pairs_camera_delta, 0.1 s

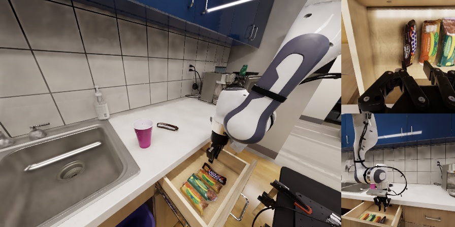R 210 222 530, -4 90 43, -76 25 -60, 39. Camera 553, 3 -91 -42

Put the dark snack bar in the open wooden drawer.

position x=-8 y=-44 z=-22 rotation rx=-0.9 ry=-1.2 rz=-1.1 grip=-1
